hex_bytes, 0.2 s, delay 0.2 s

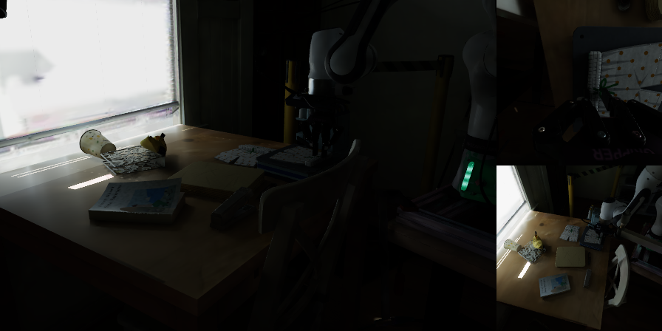R 209 373 1201, 0 100 0, -76 0 65, 27. Camera 449, 0 33 95, 100 0 0

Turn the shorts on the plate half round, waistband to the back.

7A67F6729800800800928
